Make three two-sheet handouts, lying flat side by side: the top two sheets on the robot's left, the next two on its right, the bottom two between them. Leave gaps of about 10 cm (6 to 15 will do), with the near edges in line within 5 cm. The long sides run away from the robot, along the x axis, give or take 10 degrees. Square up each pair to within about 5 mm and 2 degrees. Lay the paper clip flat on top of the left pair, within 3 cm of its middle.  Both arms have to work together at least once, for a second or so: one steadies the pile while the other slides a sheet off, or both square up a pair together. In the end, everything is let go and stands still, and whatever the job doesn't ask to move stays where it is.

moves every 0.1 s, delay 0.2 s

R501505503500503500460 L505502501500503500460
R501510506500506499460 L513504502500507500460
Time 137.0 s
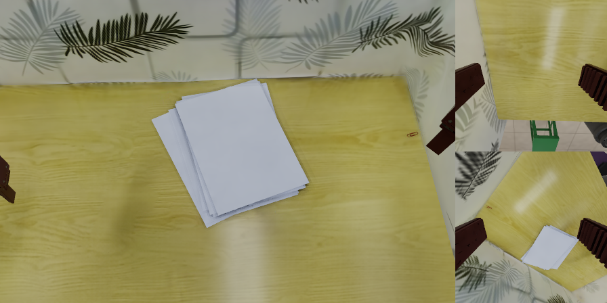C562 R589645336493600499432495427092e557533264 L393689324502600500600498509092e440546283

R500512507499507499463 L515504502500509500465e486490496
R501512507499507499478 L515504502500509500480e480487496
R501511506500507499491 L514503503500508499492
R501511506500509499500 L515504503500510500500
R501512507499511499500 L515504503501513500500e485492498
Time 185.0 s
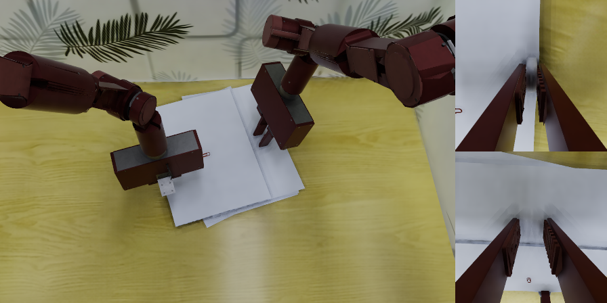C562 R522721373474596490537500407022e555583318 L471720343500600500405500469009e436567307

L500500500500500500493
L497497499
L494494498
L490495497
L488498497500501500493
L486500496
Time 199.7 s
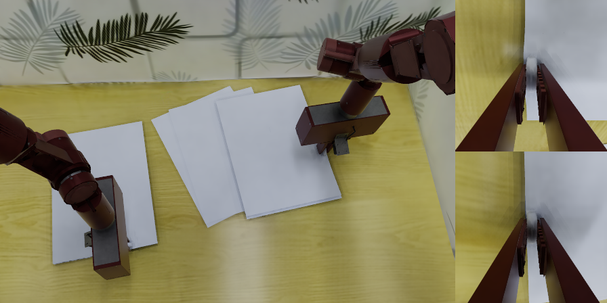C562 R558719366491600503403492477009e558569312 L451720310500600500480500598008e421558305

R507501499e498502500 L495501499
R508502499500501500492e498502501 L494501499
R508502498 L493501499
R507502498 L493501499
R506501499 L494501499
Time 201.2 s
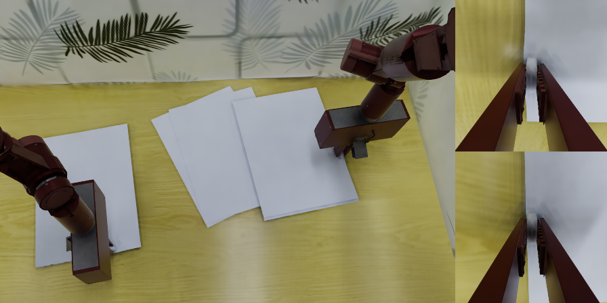C562 R567720365491600503403492478009e562569314 L443721309500600500480500598008e417557305

R502501500500501500492 L498500499
R502501499 L498500500
R502501499 L498500500
R503500500 L498501500
R503500500 L498501500
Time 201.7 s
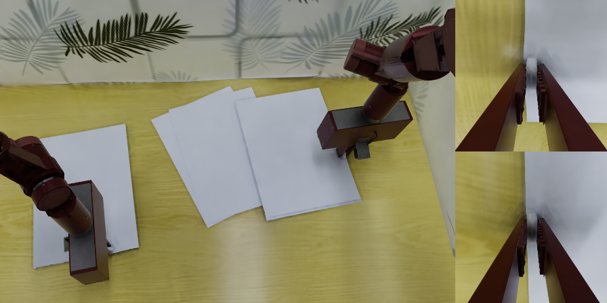C562 R568721365491600504403492479009e562569314 L442721309500600500480500598008e416557305

R502501499 L498500499
R502501499 L498500499
R502501499 L498500499
hold
hold
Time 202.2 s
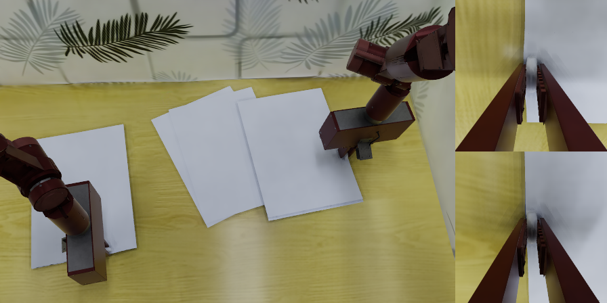C562 R569721365491599504403492479009e563569315 L441722308500600500480500598008e416557305

hold
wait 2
R500499500500500500526 L500500500500500500525
R501499500500500500526 L500500500500500500525
R500495500500500500512 L501493501500500500511
R500491500 L501487501
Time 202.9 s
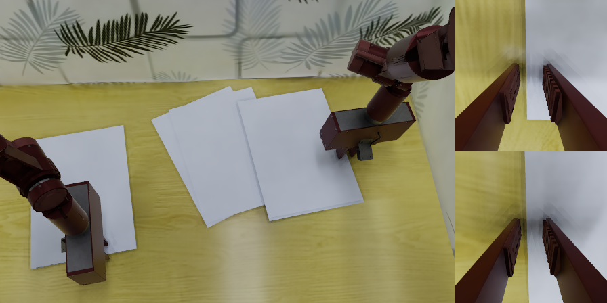C562 R570721364491600504403492479034e563568314 L441722308500600500480500598032e415557304

R499490499500497499500 L506488502500499500500
R497491497500494499500 L510492503
R496494495500491500500 L513496503500499500500
R495496493501490500500 L514499503500498500500
R494498493501490499500 L513500503
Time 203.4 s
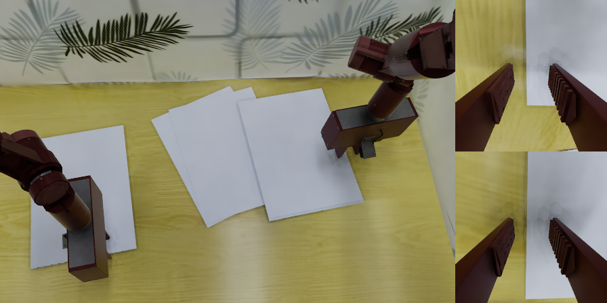C562 R569717363491600503405493471034e562566312 L445717310500600500479500598032e415554303

R495498495500492499500e493498495 L510500503
R495499494500491499500 L511500503500499499500
R495499492501490499500 L513500503
R494499493501490500500 L513500503500498500500
R495499494500492500500 L511500502
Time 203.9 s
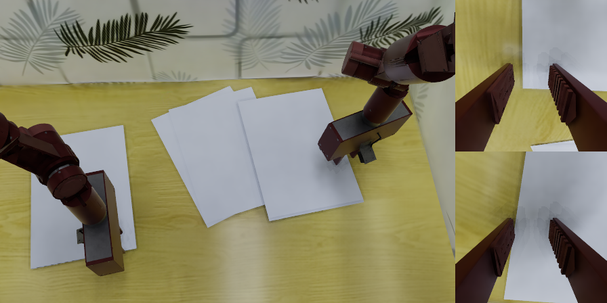C562 R567717360492600502410494456034e561564311 L450717312501600500477500597032e417555303

R495500494500492500500e493499496 L511500502
R494500493501490499500e491499495 L513500503500499500500
R494500492501490499500 L514501503
R495499494500491500500 L511501502500499500500
R495499494500491500500 L511500502
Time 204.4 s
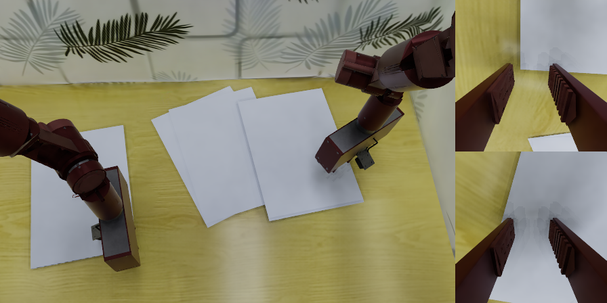C562 R564717355493600502421496439034e559563308 L457717314501600501475500597032e422556303

R495499493501490499500e493498495 L513500503500498499500
R494500492501490499500e491499494 L514500503
R495500494500492500500 L511500503
R495500494500492500500 L511500503500499500500
R495499493500490499500 L513500503e512502498
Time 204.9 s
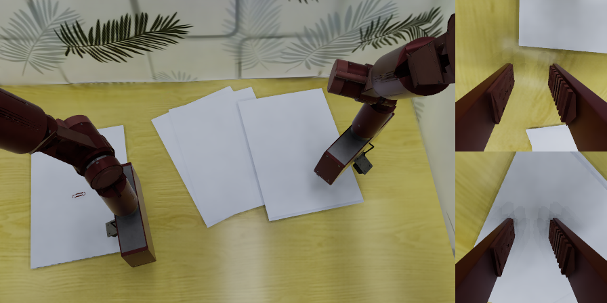C562 R561717352493600501433497426034e558562307 L463717316502600501473500596032e425557303

R494499492500489499500 L514501503500499500500
R495500494501491500500 L511501502
R495500494501492500500e492499495 L511500502500499500500
R494499493500490500500e489499494 L513500503500498500500
R494499492500490499500 L514500503
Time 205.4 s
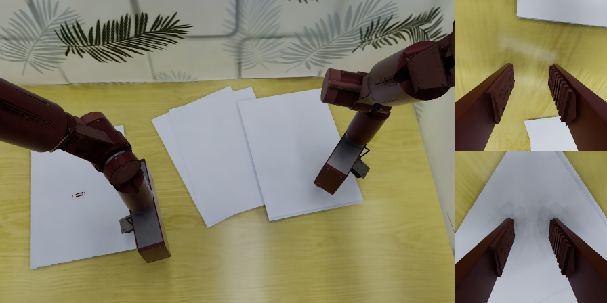C562 R559717348494600501446498416034e558560306 L469717318502600501471500596032e429558303

R496500494501492499500 L511500502
R495500494500492500500 L511500502500499500500
R494500493500490500500 L513500503500498499500
R494500492500489500500 L514500503
R495499494500492500500 L511501502
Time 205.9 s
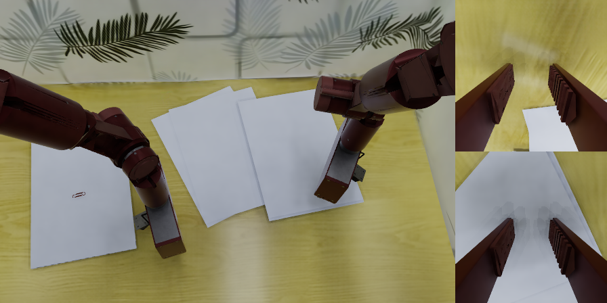C562 R556717344494600500463498407034e555560303 L476716320502600501468500595032e433560303

R495499494501492499500e491499494 L511501502500499500500
R495500493501490499500e489499493 L512500503
R494500492500489500500 L514500503500498500500
R495499494500492500500 L511500502
R495499494500492500500 L511500502
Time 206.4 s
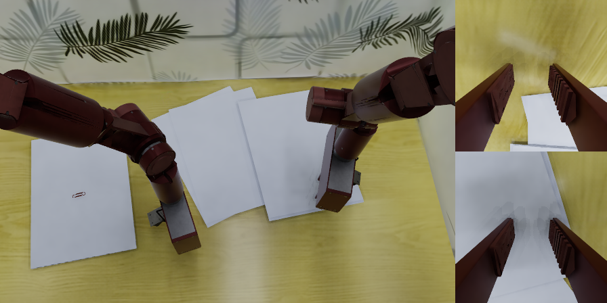C562 R553717340495600500481499402034e553559301 L483717322503600501466500594032e436562303

R495500493500490500500 L513500503500499500500
R494500492500489499500e491500494 L514501503
R495500494500491499500e489500493 L511501502500499500500
R495500494501492500500 L511500502
R495500493501491500500 L512500503500498500500
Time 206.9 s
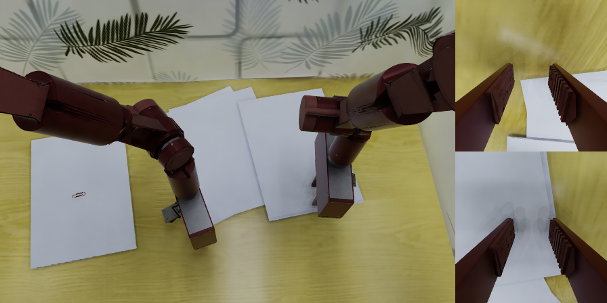C562 R550717337496600500498500400034e552558299 L489717324503600502464499593032e440564303

R495499493500491500500 L512500503
R495499494500492500500 L511500502
R497500496500495500500e491501495 L507501501
R498501497500496500500e490502496 L506501501500499499500
R498502497500496499500 L507501501
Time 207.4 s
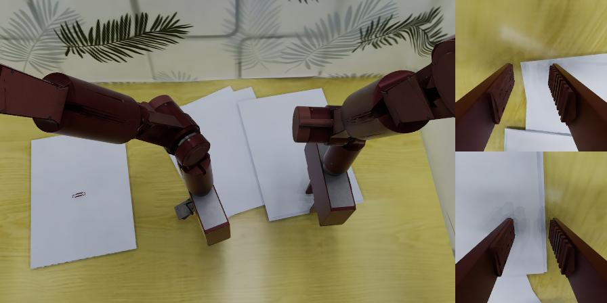C562 R548717333496600499512500401034e551557298 L494717325503600502463499593032e443565303

R497502496500496500500 L507501501
R497502496500496500500 L507501501
R498501497500496500500 L507501501500499500500
R498501498500497500500 L505501501
R498502499 L504502501e499504504
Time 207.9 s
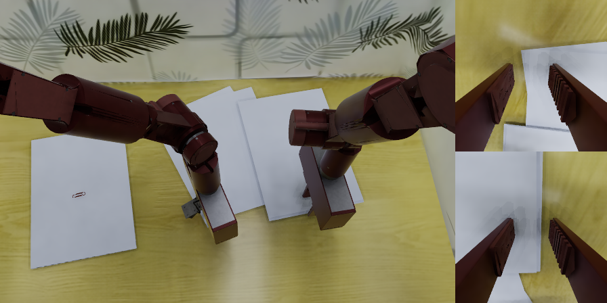C562 R547717332496600500520500402034e549558297 L498717326504600502462500592032e445567304

R499503499 L503503501
R500502499 L503503500
R500502499 L503503500
R499502499 L503503500
R499502499 L502502500
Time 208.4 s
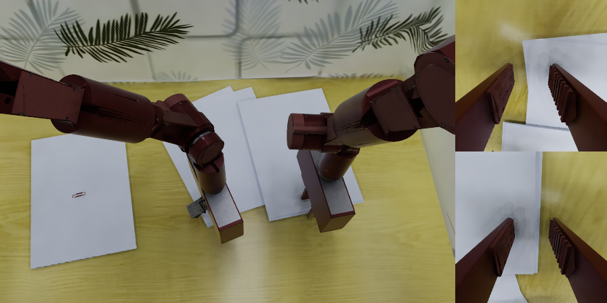C562 R546719331496600500521500402034e549558297 L500718327504600502461500592032e445569305

hold
R500501500 L500502500
R500501500 L500503500
R500502500 L500503499
L501502499
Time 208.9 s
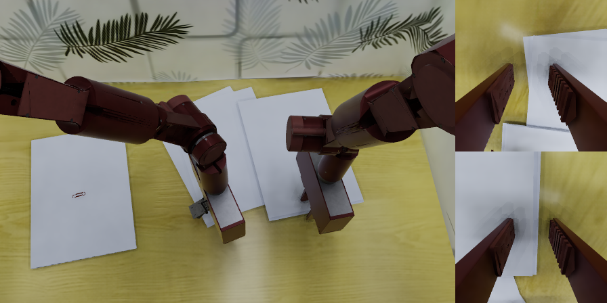C562 R546719331496600499521500402034e549559298 L500719327504600502461500592032e446570305

R500501500 L501502500
R500502500 L500502500
L500503500
R500501500 L500503500
R500501500 L500503500
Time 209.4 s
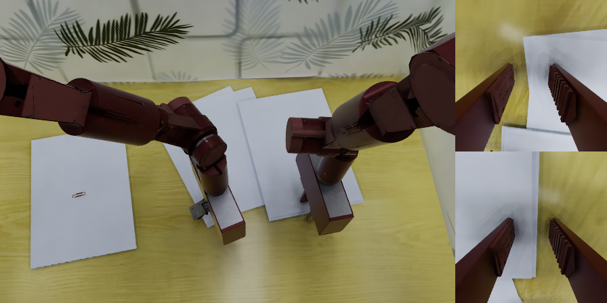C562 R546720331496600499521500402034e549560298 L500720327504600502461500592032e446571305

R500502500 L500502500
L501502499
hold
hold
hold
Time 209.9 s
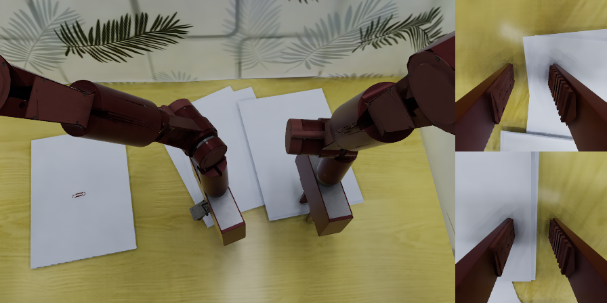C562 R546721330496600499521500402034e549560299 L500721326504600501461500592032e447571306

hold
R500500500500500500466 L500500500500499500468
R500500500500500500466 L500500500500499500468
R500500500500500500488 L500500500500500500489
R500500500500500500492 L500500500500500500493
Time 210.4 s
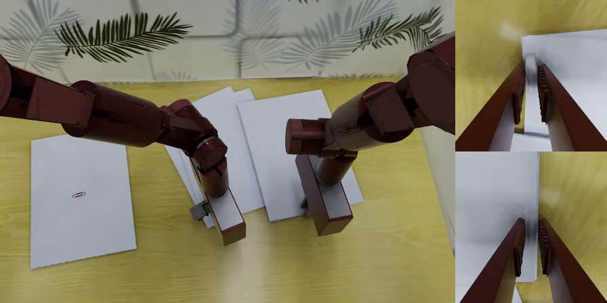C562 R546721330496600499521500402009e549560299 L500722326504600502461500592009e447572305

R500500500500500500492 L500500500500500500493
R500500500500500500492 L500500500500500500493
R504498501 L498498499
R507495501 L497497499
R511496502 L496498498500502500493
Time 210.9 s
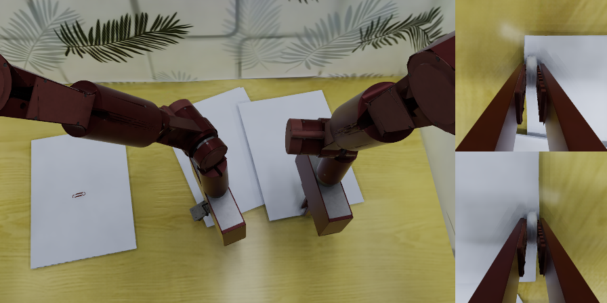C562 R546721331496600499521500402009e549560299 L500722326504600502461500592009e447571305

R513499502 L494499497500503500493
R514500502 L493499496500503500493
R514500502e504500503 L494499497500503500493
R514500502e503500502 L494500497500503500493
R514500502 L494500496500503500493
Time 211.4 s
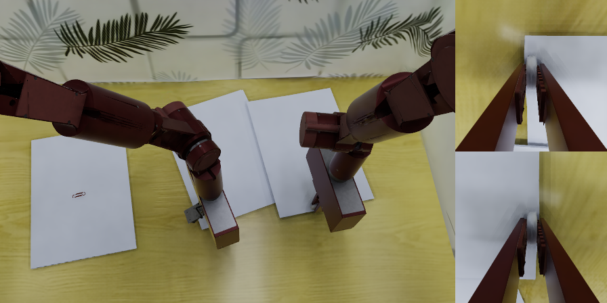C562 R553720333496600500522501402009e553559301 L497721324504600501465500594009e445570305

R514499503 L493500496500503500493
R514499503 L493500497500504500493
R510500501 L496499498
R510501501 L496500498500502500493
R511501502e501502503 L495500497
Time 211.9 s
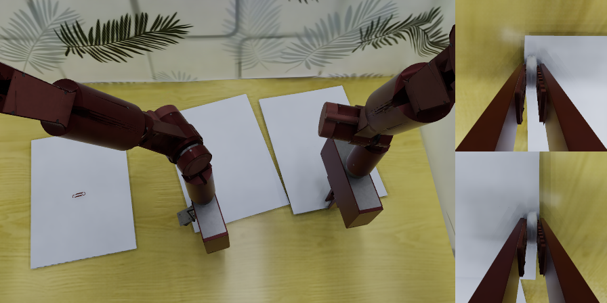C562 R560719334496600500521500402009e557559303 L494721323504600501470500595009e443569306

R512501502e501502503 L494500497500502500493
R511501501 L495501497500503500493
R510501501 L496501498
R508501501 L496500498500502500493
R508501502 L496500498
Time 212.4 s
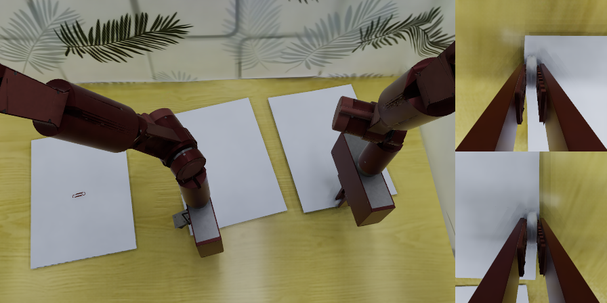C562 R565720335496600499521500402009e559559305 L492721321504600501474500597009e442568306

R507501501 L497501498500502500493
R506501501e499502501 L497501499
R506501501e498502501 L497500499
R506501501 L498500498500501500493
R505501500 L498500498
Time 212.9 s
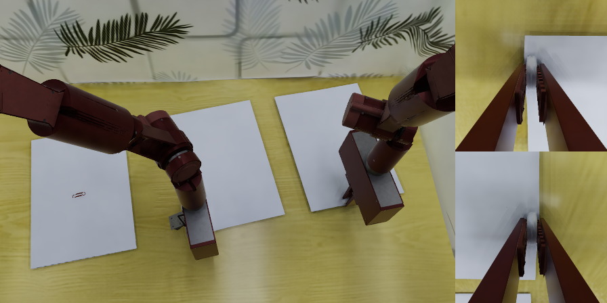C562 R569721336496600499521500402009e561559306 L491721320504600501477500597009e441568306

R504501500 L498500499500501500493
R504500501 L498500500
R503500501 L498500500500501500493
R503500500 L499500499
R503500500 L499500499
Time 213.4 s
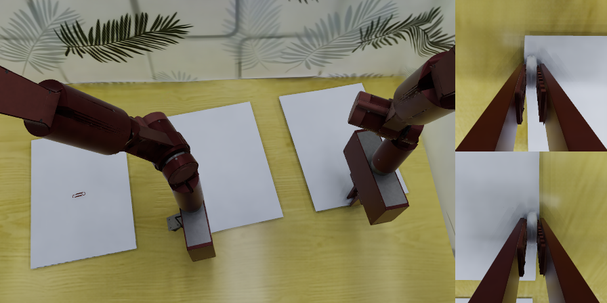C562 R571721336496600499521500402009e562560307 L490721319504600501478500598009e440567306

R502501500 L499500499500501500493
R502501500 L499500500
R503500500 L499500500
R503500500e496501500 L499501499
R502501501e496502500 L499501499
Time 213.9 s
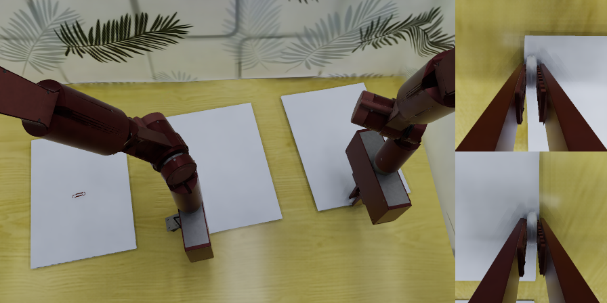C562 R572721336496600499521500402009e563560308 L489721319504600500479500598008e440567306

R502501500 L498500500
R502500500
R502500500 L499500499
R503500500
R503500500 L499500499
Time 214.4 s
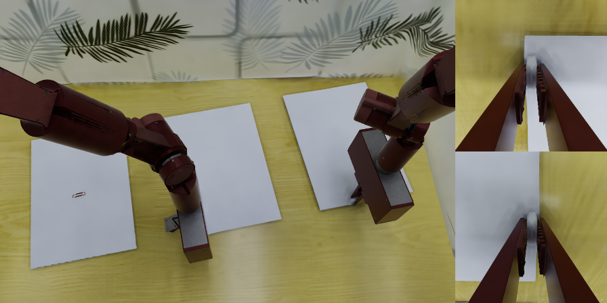C562 R573721337496600499521500402009e563560308 L489722318504600500479500598008e440567306

hold
hold
hold
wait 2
R500500500500501500522 L499500500500500500523
R500500500500501500522 L500500500500500500523
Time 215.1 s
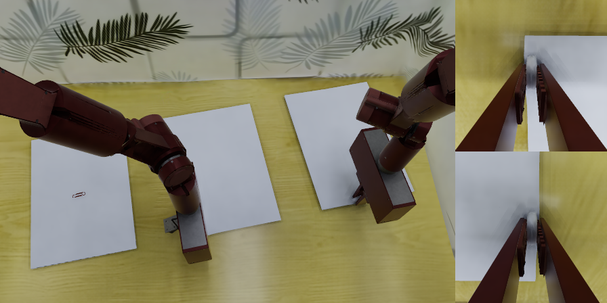C562 R574721337496600499521500402009e563560308 L489722318504600500480500598008e439566306

R500492500500500500510 L500492501500500500509
R500485500 L500485500
R500475501 L500475501
R500467501 L500467500
R500479502 L500479501
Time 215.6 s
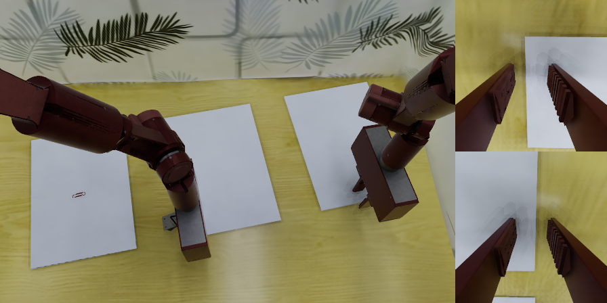C562 R574717336496600499521500402030e563558306 L488717318504600501480500598030e438564305

R500494501 L500494501
hold
hold
hold
hold
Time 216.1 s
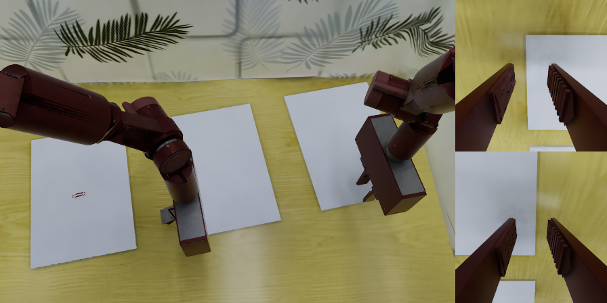C562 R574710337496600499521500402030e561553300 L488710319504600501480500598030e435559302

hold
hold
hold
hold
hold
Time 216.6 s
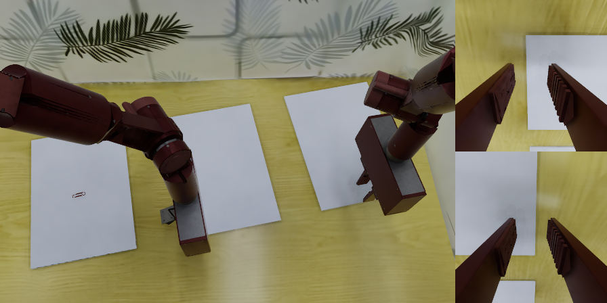C562 R574710337496600499521500402030e561553300 L488710319504600501480500598030e435559302

hold
hold
hold
hold
hold
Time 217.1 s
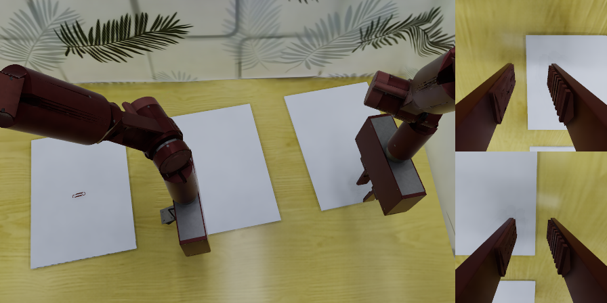C562 R574710337496600499521500402030e561553300 L488710319504600501480500598030e435559302

done
